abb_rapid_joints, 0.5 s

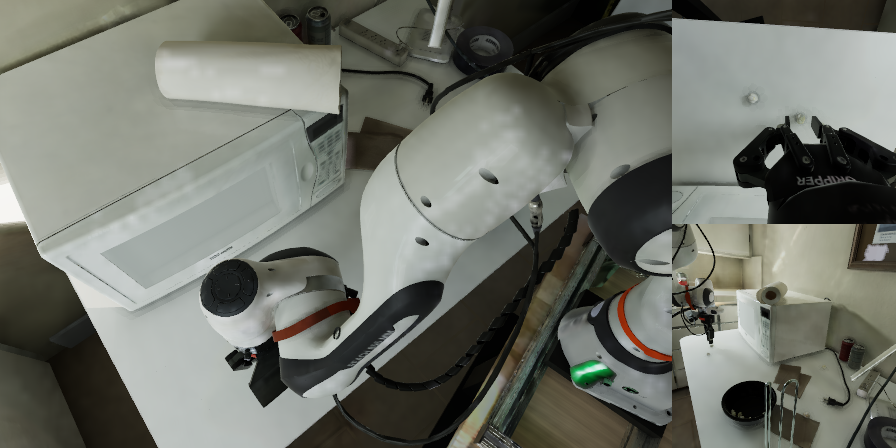R joints 23 35 15 -115 -17 148 61, 470 375 46, -1 1 -100, 21 98 0, 43. Camera 277 420 864, 28 -35 -89, -79 -61 0
MoveAbsJ [23.2,35.4,14.6,-114.5,-17.1,148.1,61.0], vmax, fine, tool0;
g_MoveTo 43.1;

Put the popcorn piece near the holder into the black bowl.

MoveAbsJ [25.3,37.0,12.6,-112.7,-17.6,148.4,62.0], vmax, fine, tool0;
g_MoveTo 43.8;
